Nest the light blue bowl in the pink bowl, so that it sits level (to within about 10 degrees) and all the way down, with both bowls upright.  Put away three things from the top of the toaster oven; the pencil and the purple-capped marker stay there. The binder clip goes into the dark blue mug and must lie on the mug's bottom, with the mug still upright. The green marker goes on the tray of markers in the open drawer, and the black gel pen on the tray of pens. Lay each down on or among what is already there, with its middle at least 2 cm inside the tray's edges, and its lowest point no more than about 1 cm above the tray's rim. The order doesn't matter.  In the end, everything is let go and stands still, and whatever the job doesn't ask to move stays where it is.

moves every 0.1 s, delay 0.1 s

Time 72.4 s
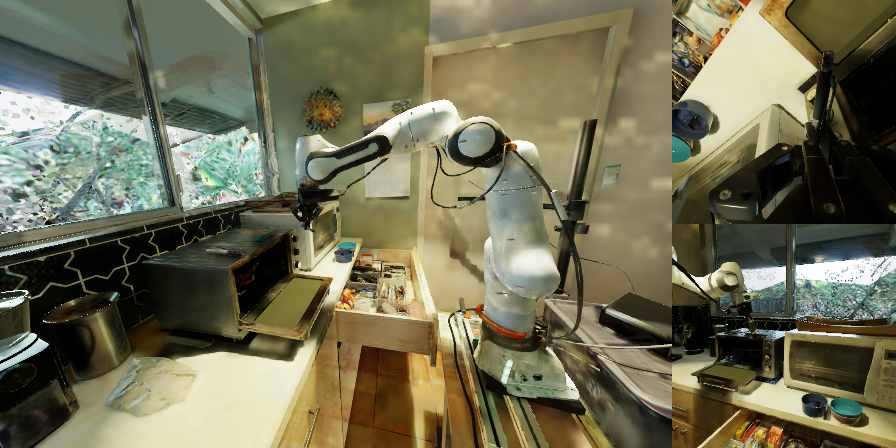C512 R469551465488596526411501455011e585482395

R540506524501511502490
R539506524501510502490
R540508524502510502490
R540510524502510502490
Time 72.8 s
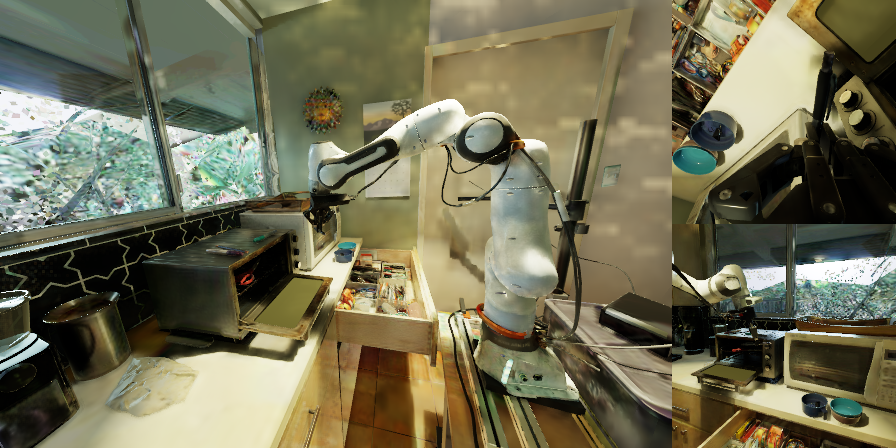C512 R479555471490596526407500462011e590480394

R539510523503510502490
R539512523503510501490
R538513522503510501490
R537514521503510501490
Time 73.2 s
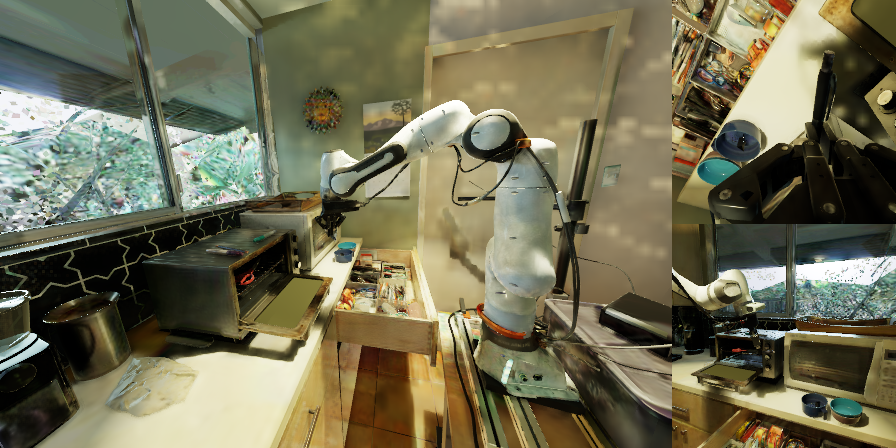C512 R492564477492596527404500471011e595479394

R536515521503510501490
R536516521503510501490
R535516521503510501490
R535516521503510501490
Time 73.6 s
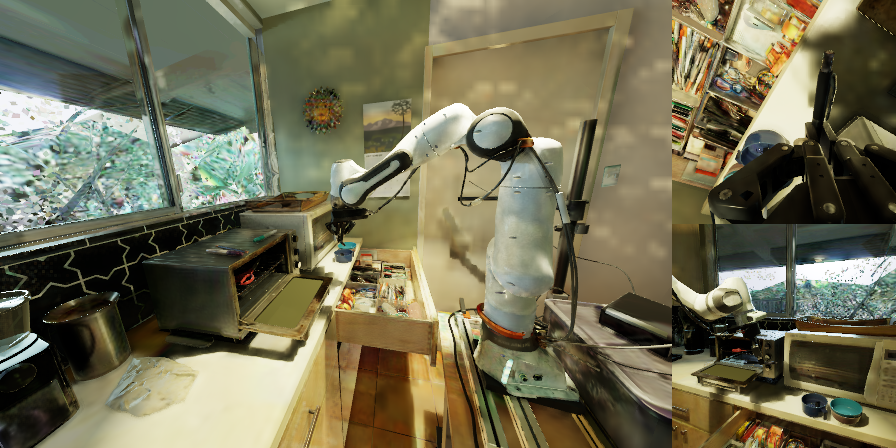C512 R502573482495596528402501479011e598478394

R535516522503509501490
R534515522503509502490
R534516522503509502490
R535516522503510501490
